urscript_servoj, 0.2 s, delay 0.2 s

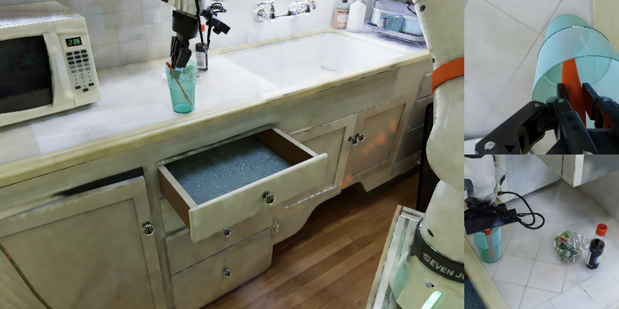R joints -25 36 5 -78 15 122 -79, 729 -221 122, 21 20 -96, -76 65 -3, 22. Camera 107 510 484, 42 -71 -56, -86 -51 0
servoj([-0.4346, 0.6258, 0.0873, -1.3681, 0.2673, 2.1342, -1.3774])
rq_move(191)

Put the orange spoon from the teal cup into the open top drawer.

servoj([-0.4316, 0.6048, 0.0879, -1.3488, 0.2624, 2.0921, -1.3595])
rq_move(255)
